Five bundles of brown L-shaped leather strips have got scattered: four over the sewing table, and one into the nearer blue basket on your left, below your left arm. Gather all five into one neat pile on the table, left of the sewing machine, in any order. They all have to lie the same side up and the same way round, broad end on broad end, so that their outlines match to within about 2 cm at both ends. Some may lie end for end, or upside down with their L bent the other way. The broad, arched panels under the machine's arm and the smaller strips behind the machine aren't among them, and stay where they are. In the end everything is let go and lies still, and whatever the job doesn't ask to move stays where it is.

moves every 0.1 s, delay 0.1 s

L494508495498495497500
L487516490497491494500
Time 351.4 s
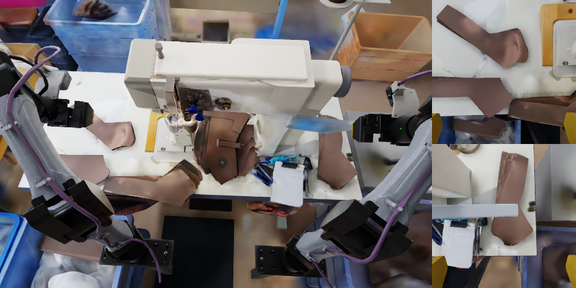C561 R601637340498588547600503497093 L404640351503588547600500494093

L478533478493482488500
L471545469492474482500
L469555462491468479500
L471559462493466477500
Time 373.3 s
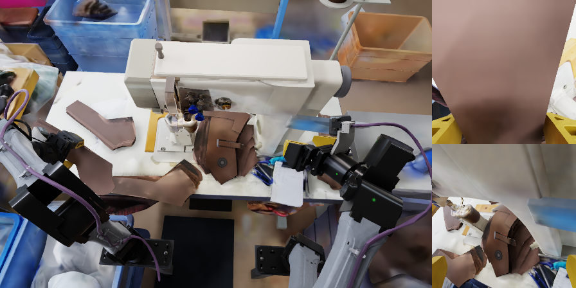C561 R548633330443534575581539544093 L399674340524584549555447564059

R418477465549443498500 L580448498561553539490
R423482456551444498500 L583453500561554542490
R436485449549451499500 L587462500560556542490
R448486446547457501500 L591467498558558541490
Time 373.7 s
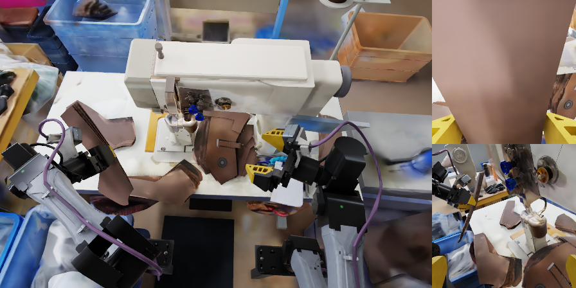C561 R521633322408510537538512592093 L424664336534559574587450501059

R466486455540469503500 L592471493555560536490
R479490464533477504500 L592473488551561531490
R490491478523487503500 L585474483544558524490
R496492487516493502500 L579476479537554519490
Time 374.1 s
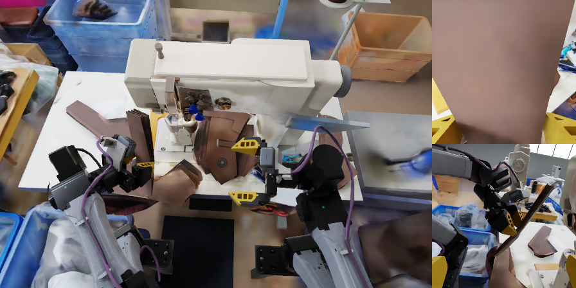C561 R509632310400502505505482598093 L455661332565541564573489433059

R499494492510497501500 L570477477530548514490
R500497495507498501500 L566478476525544511490
R500497495505498501500 L555478477521537509490
R500498496505499501500 L547476481519531508490
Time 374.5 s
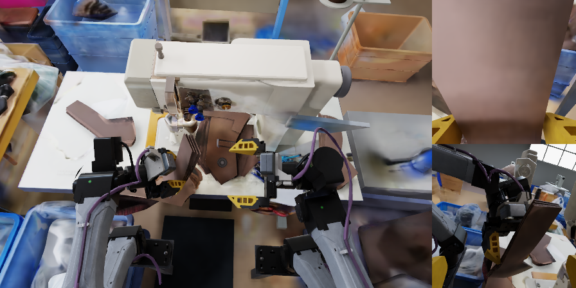C561 R508630308400501502502474597093 L480659321588539528526510404059

R499499496503499501500 L534475489518522505490
R499501497 L525476493517516503490
R500501499 L513478499515508500490
L507477503515504499490
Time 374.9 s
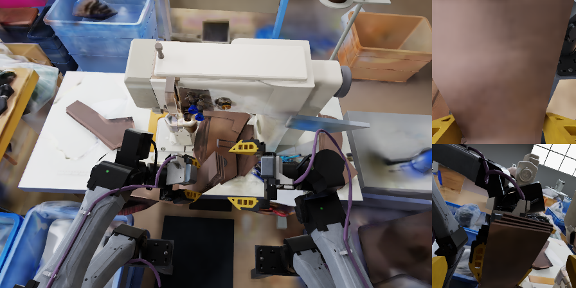C561 R508630307400500501501470595093 L491659315589545506500514401059

L504477505514502498490
L504476505514502497490
L504476504513502497490
L504476504513502497490
